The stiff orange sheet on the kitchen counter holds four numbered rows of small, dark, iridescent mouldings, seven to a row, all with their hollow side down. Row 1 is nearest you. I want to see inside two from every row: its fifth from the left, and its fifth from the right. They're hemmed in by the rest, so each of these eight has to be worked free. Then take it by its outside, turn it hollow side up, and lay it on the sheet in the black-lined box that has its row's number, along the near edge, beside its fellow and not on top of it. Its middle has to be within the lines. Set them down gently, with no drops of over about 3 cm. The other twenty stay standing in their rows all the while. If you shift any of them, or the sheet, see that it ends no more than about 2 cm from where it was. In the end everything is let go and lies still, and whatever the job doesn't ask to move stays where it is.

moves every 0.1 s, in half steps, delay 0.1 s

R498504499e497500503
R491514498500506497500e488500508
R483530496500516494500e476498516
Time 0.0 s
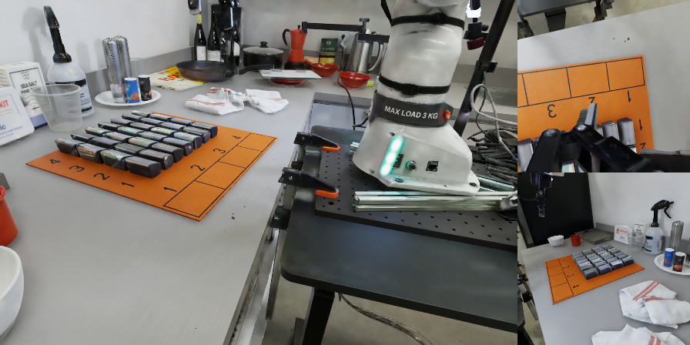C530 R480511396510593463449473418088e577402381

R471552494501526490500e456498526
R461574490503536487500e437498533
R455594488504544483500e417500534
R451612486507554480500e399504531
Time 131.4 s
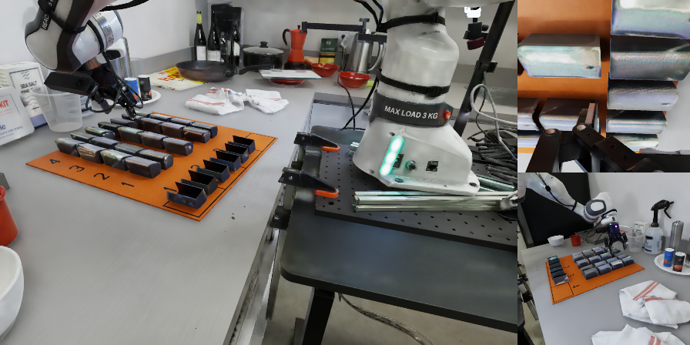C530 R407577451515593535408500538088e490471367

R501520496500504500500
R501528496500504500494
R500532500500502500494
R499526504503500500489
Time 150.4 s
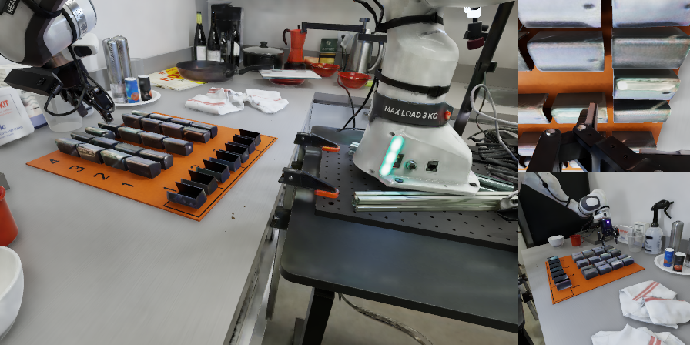C530 R400573431514593533409499542087e492467362

R491526498501496496500
R493522496501496496500
R492518493500496497500
R492514493
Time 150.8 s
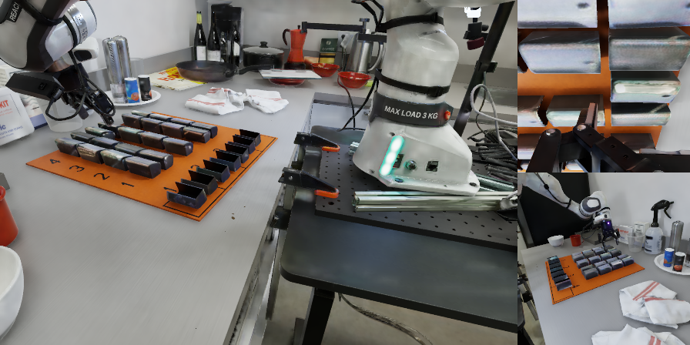C530 R400575432515593534409499542087e491469363

R492512493
R494512495
R497512495
R498510496
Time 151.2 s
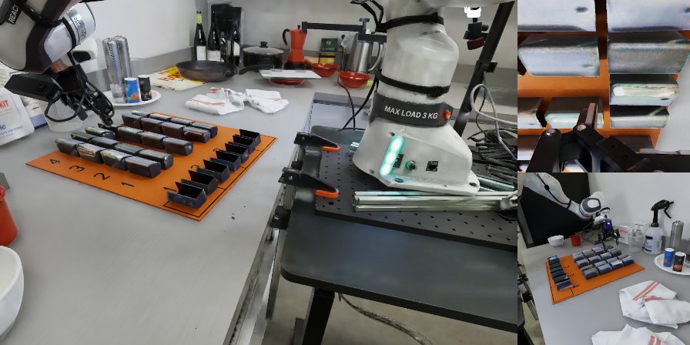C530 R399575432515593534409499542087e491469363

R497506497
hold
hold
hold
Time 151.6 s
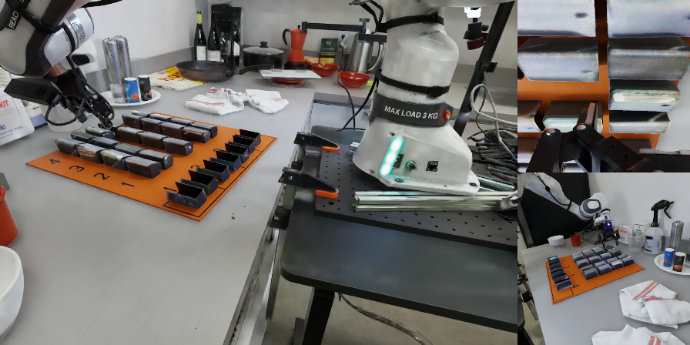C530 R399577431515593535409500541087e491471363

hold
hold
hold
hold
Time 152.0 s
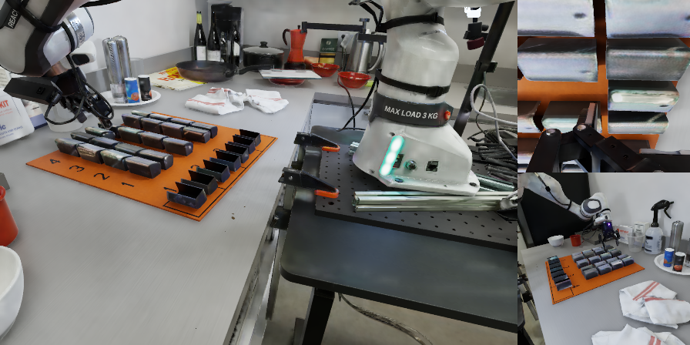C530 R399577431515593534409500541087e491471363

hold
R503508500
R503520497501502498500
R503530497501502498494
R500536497500502500494
R497532497500502500490
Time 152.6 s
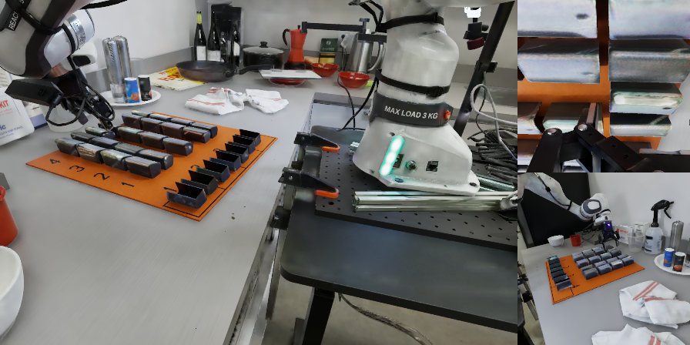C530 R399578431516593534409501541084e490472363

R496524499502502501494
R493516499500502503481
R493512499500502503486
R491508498500502503478
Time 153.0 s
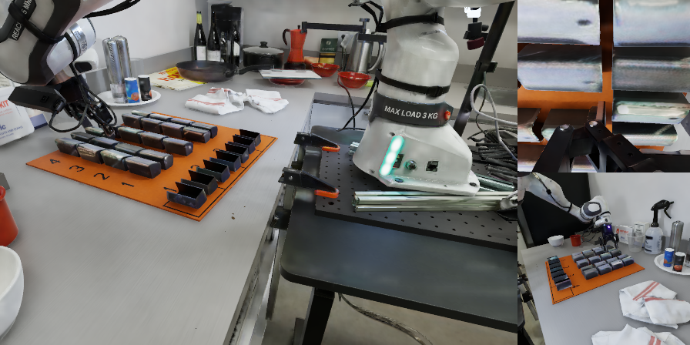C530 R400581431517593534408502540069e490474363

R493506499500502503487
R492496493500502503488
R492484491500502503488
R493456486496502505490
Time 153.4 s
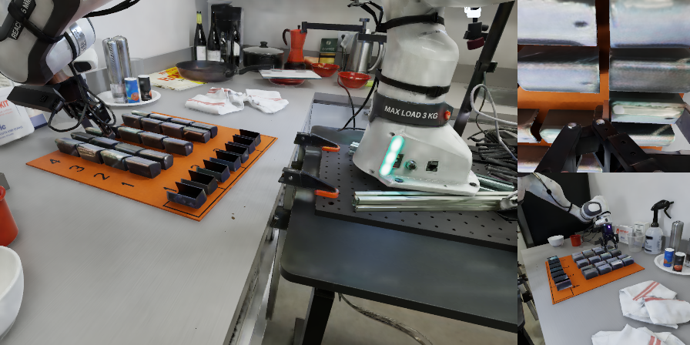C530 R399580431516593534408501540064e490473364

R495430485492504506490
R520414489478504510490
R551406496467502514490
R587428504461500514490
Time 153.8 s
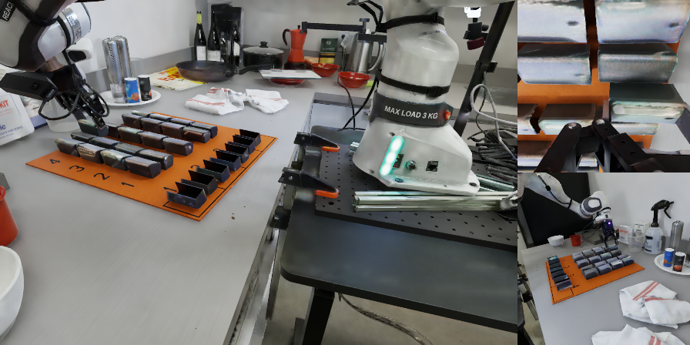C530 R397574430513595530409499541064e491469364

R608450507461498514490
R622474500464498514490
R601492487472498510490
R601498484474498512490
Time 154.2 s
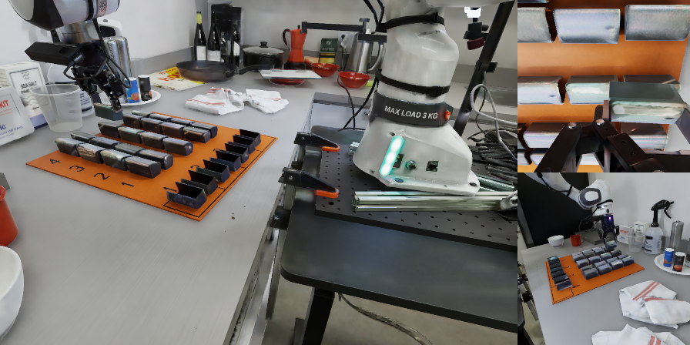C530 R408566435507599514409501542064e495453366

R602498486475496513490
R610498492473496513490
R596494493477496512490
R597492495475498513490
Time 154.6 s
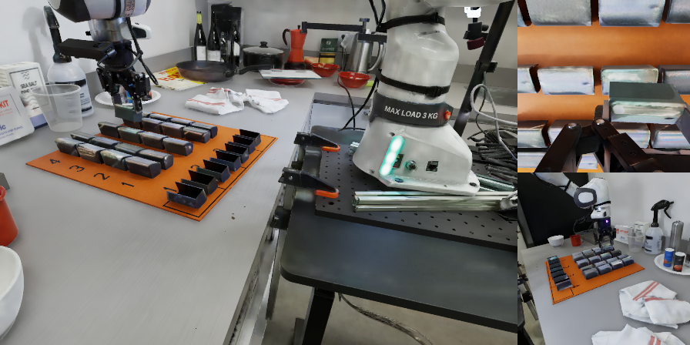C530 R420566437503600503409501541064e499443369

R599490493474498515490
R606492494473498516490
R592492492477496514490
R594492492477496514490
